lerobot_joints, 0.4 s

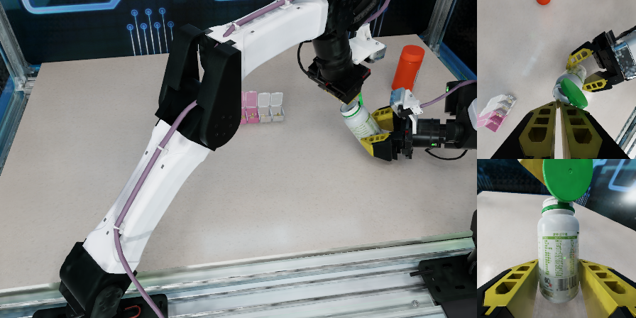R joints -13 105 26 36 -67 -51, 321 -220 50, 48 84 -26, 88 -45 16, 49. L joints -53 139 140 -65 3 6, 334 -155 136, 22 -37 -90, -87 -50 0, 6. Camera -294 136 620, 71 -9 -70, -14 -99 -1
{"right_j1.pos": -13.3, "right_j2.pos": 104.8, "right_j3.pos": 25.6, "right_j4.pos": 36.2, "right_j5.pos": -67.3, "right_j6.pos": -50.5, "right_grip.pos": 53, "left_j1.pos": -52.7, "left_j2.pos": 139.4, "left_j3.pos": 140.2, "left_j4.pos": -64.9, "left_j5.pos": 3.1, "left_j6.pos": 5.5, "left_grip.pos": 7}

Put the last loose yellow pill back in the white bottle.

{"right_j1.pos": -13.3, "right_j2.pos": 104.5, "right_j3.pos": 25.6, "right_j4.pos": 36.2, "right_j5.pos": -67.3, "right_j6.pos": -50.5, "right_grip.pos": 38, "left_j1.pos": -52.6, "left_j2.pos": 138.8, "left_j3.pos": 139.1, "left_j4.pos": -64.6, "left_j5.pos": 3.6, "left_j6.pos": 5.5, "left_grip.pos": 0}
